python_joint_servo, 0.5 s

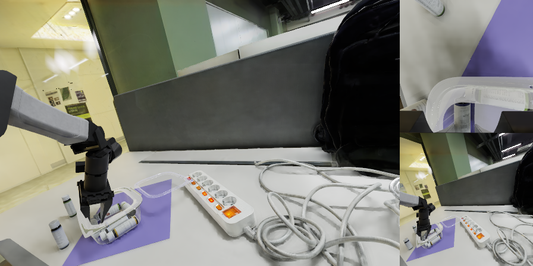R joints 26 139 107 -55 -26 -37, 366 237 31, -16 40 -90, 87 -37 -32, 28. Camera 148 -328 329, 81 54 -23, 50 -84 -22
arm.servo_j([0.460, 2.434, 1.861, -0.958, -0.448, -0.652])
arm.gripper.move(0.028)

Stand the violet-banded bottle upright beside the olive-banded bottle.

arm.servo_j([0.464, 2.444, 1.837, -0.946, -0.449, -0.635])
